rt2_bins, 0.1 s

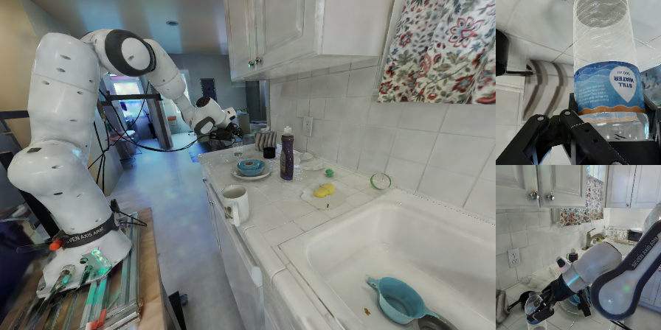R 689 318 141, 66 37 -65, -48 87 1, 59. Camera 217 -603 376, 46 80 -38, 85 -52 -7

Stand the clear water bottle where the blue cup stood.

0 128 128 125 128 128 128 87
